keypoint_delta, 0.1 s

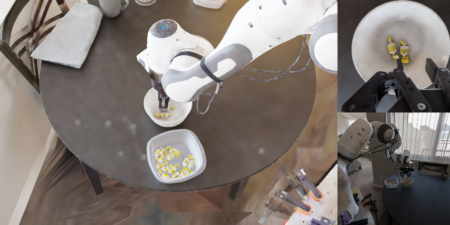R -14 984 652, 1 100 0, -4 0 -100, 40. Camera 1082, 0 85 53, 100 0 0

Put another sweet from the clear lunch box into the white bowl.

R510471461494501494504500503
